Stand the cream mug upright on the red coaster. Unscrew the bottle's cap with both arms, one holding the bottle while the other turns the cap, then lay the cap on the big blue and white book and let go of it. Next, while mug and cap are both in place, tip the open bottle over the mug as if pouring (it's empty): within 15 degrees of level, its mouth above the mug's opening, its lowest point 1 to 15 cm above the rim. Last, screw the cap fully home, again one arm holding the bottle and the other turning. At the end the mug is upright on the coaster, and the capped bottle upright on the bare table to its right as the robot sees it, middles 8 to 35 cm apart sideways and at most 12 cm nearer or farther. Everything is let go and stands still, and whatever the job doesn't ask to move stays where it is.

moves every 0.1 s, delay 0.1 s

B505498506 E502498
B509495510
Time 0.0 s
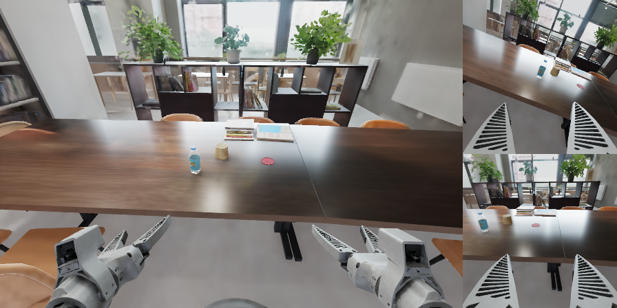C530 R573611338503539592600501496119e551561175 L444607333499535594593467514119e458561174 E500530

B513493514
B517490516
B519489517
B519489517
B520488517
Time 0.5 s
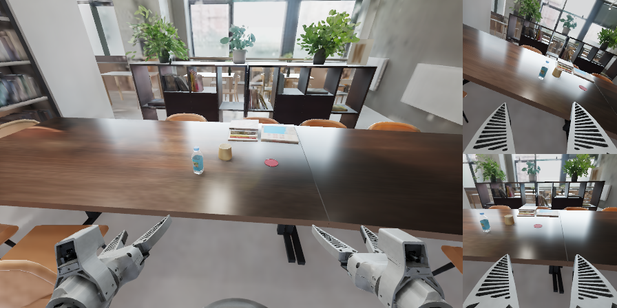C530 R573614338502539592600501497119e552565174 L444611331498535594593467515119e459565172 E500530

B520488517
B520488517
B520488517
B519488517
B519489517
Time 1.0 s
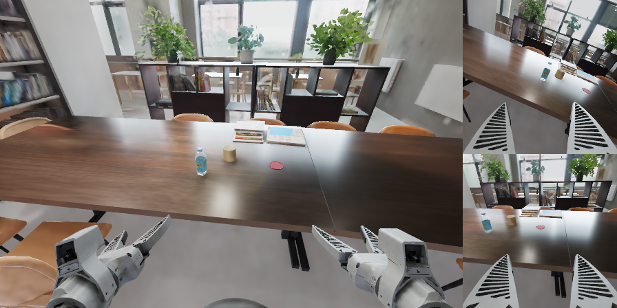C530 R573608340503539592600501497119e551559176 L444605334498535594593467514119e458559175 E500530

B519489517
B520489517
B520488517
B520488517
B520488517
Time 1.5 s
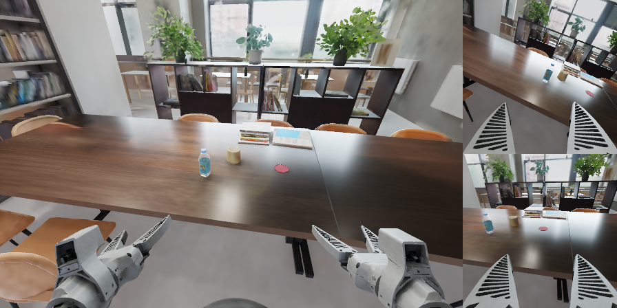C530 R570613338503539592600501496119e548563174 L441610333498535594593467514119e455563174 E500530

B519488516
B519488516
B519488516
B519488517
B520488517
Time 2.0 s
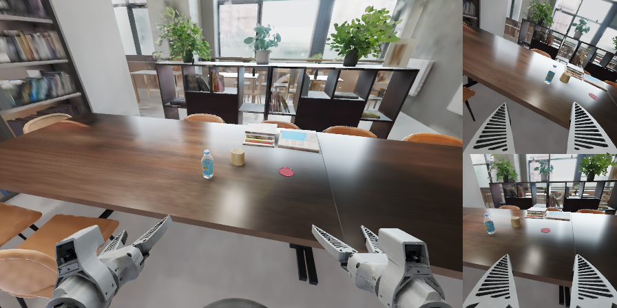C530 R576610338503539592600501497119e554561174 L447607333498535594593467514119e461561173 E500530

B520488517
B520488517
B520488517
B520488517
B519488517
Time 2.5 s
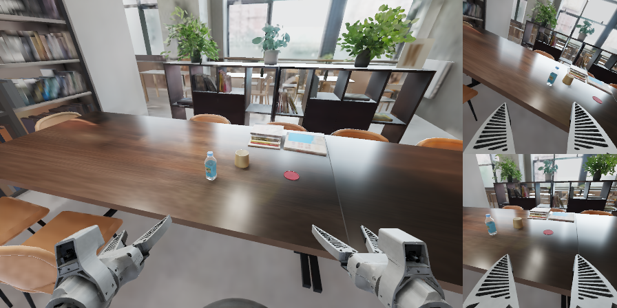C531 R574612337503539592600501497119e552563174 L445609332498535594593467514119e459563172 E500530

B519488517
B519488517
B519488517
B519488517
B520488517
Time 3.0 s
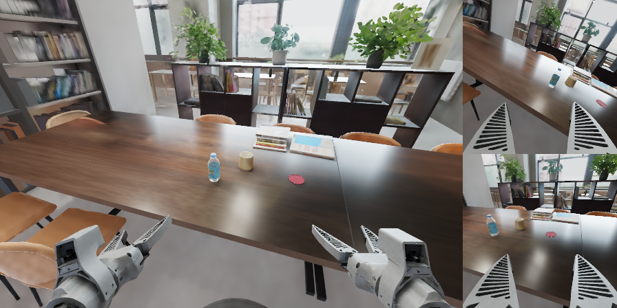C530 R573612339503539592600501496119e551563175 L444609334498535594593467514119e458563175 E500530

B520488516
B520488516
B519488516
B519488517
B519488517
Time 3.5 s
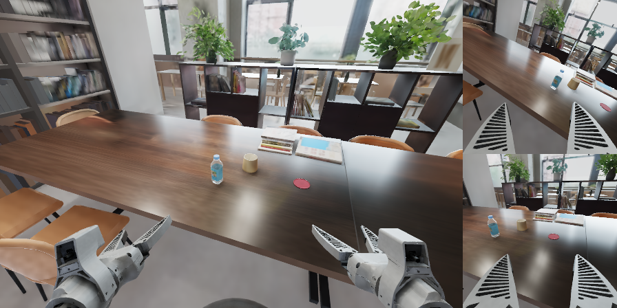C531 R573611339502539592600501497119e552562175 L444608333498535594593467515119e459562173 E500530

B519488517
B519488517
B519488517
B519488517
B519488517
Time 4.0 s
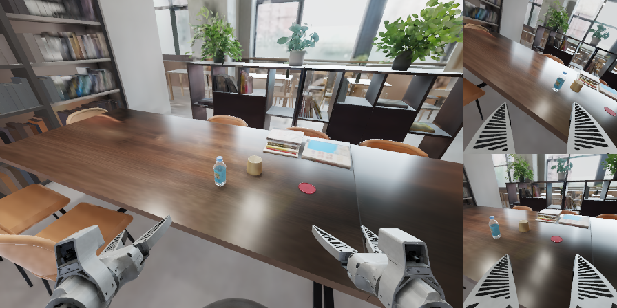C531 R575614335503539592600501496119e552565171 L446611330499535594593467514119e459565170 E500530

B519488517
B520488517
B520488517
B519488517
B519488517
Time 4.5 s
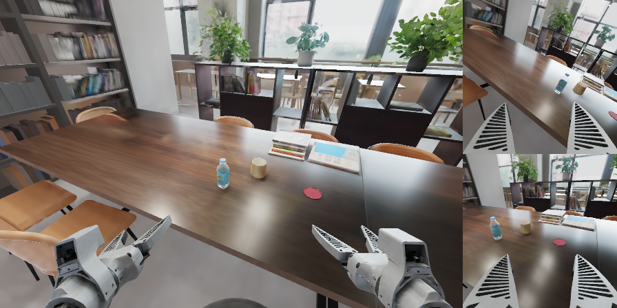C531 R572612337503539592600501496119e549563174 L443609332499535594593467514119e456563173 E500530

B519488516
B519488517
B519488517
B519487517
B519487517
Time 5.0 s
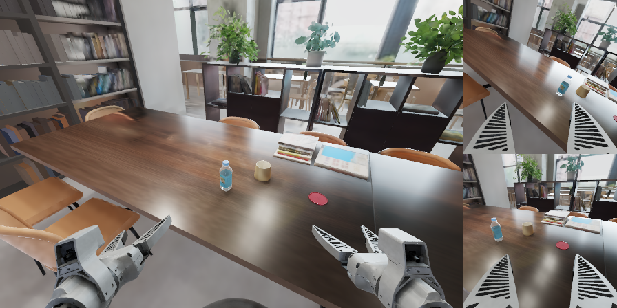C531 R575615337503539592600501497119e553566173 L446612331498535594593467514119e460566172 E500530

B519487517
B519488517
B519488517
B519488517
B519488516
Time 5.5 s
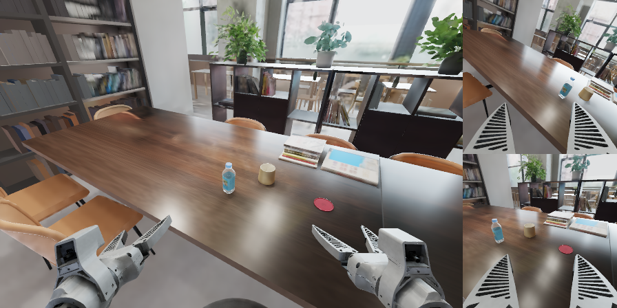C530 R576612339503539592600501496119e553563176 L447609335499535594593467514119e460563175 E500530

B519487517
B519487516
B519487517
B519488517
B519488517
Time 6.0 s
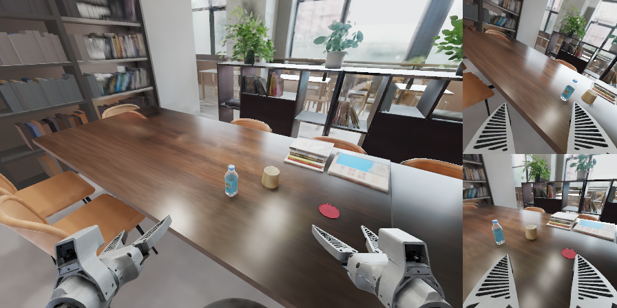C530 R570613336503539592600501497119e548563173 L441610331498535594593467514119e455563171 E500530

B519488517
B519488517
B519488517
B519487517
B519487517
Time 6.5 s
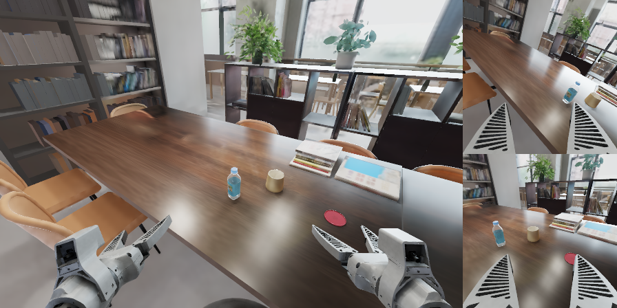C531 R573613337504539592600501495119e549564174 L444610333499535594593467513119e456564174 E500530

B519487517
B519488517
B519488517
B519488517
B519488517
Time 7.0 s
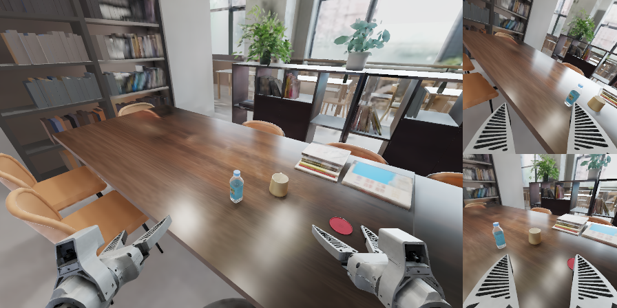C530 R569613335503539592600501496119e546564171 L440610330499535594593467514119e453564171 E500530

B519488517
B519488517
B519489516
B520489516
B520489517
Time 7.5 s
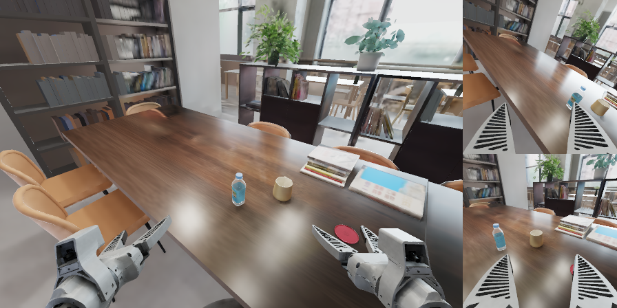C530 R575611338504539592600501495119e551562175 L446608334499535594593467513119e458562175 E500530

B520489517
B520489517
B520490517
B520490517
B520490516
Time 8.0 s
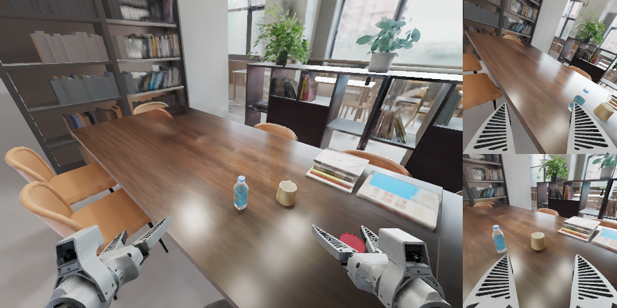C531 R574611337502539592600501497119e553561173 L445607330497535594593467515119e460561171 E500530

B520490516
B520489517
B520489517
B520489517
B516492512
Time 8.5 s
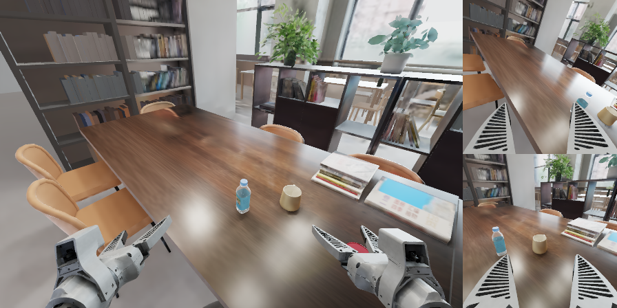C531 R573611336503539592600501496119e550561172 L444607331499535594593467514119e457561172 E500530

B511494507
B507497503
hold
hold
hold
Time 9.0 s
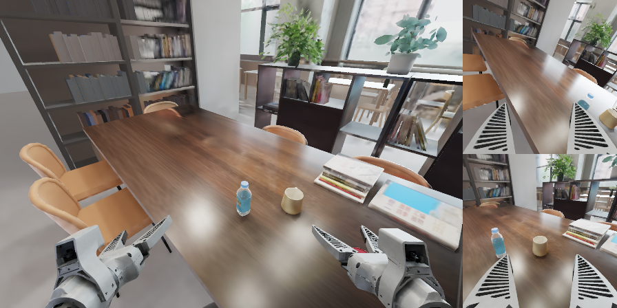C531 R573614334503539592600501496119e551565170 L444611329499535594593467514119e458565169 E497531

hold
E365558
E365558
E406526
E477501
hold
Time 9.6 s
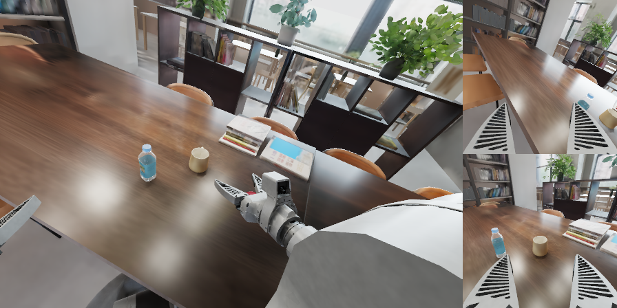C537 R527606355464539585592501538119e575557197 L412602297459535584579467552119e490557157 E473541

hold
R498503504 L503504508500503501486
R496505508 L505507516500507502486
R493510515498499499500 L508512525500511504494e456528497
R490513520497499498500 L511514532501514504500e445531498
R491509518 L509512528501512504500
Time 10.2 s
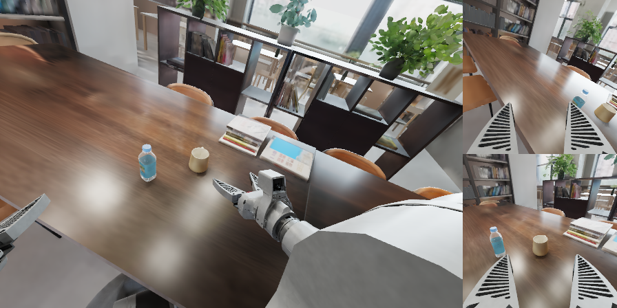C537 R525608359464541584592501539119e574563201 L414606303468534588585469543104e481564157 E473541

R490509520499500500500 L509511528501512504500
R489513523498499499500 L510513531501514504500
R490511521 L508512528501512504500
R490510522498499499500 L508511528501512504500
R489513524497500498500 L509513531501513505500
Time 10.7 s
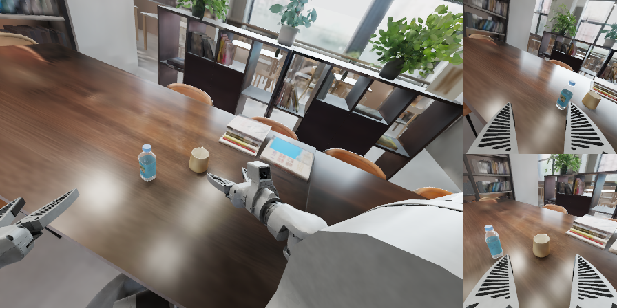C537 R520613368464544582592501540119e572579214 L418612317486530594594473523104e462576162 E473541

R490510522 L506511527501511505500
R489510522499499499500 L507510528501512505500
R490513524498499499500e496522535 L509513532501514505500
R491511521498499499500 L506511528501512505500
R491510522498499499500 L506510528501511505500
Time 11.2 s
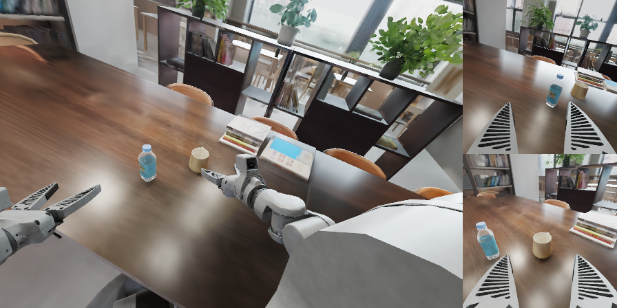C537 R515619378464547580591500541119e568590229 L422618331505529596598480501104e444584173 E473541

R490513524497499499500 L508512531501513505500
R491511521 L505510528501511504500
R489510521498499499500 L504510529501511505500
R486513522497499499500 L507512531501513505500
R489510520 L503509528501511505500
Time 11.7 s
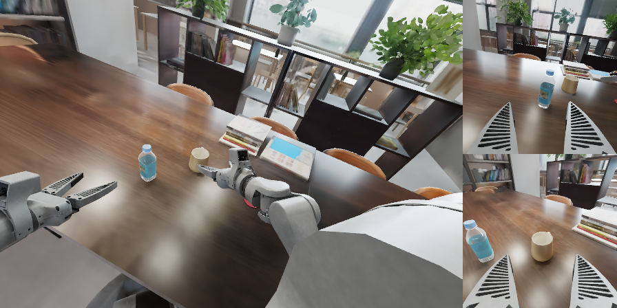C537 R511625388464551578591500542119e564596243 L427624345523528593597486480104e428588187 E473541

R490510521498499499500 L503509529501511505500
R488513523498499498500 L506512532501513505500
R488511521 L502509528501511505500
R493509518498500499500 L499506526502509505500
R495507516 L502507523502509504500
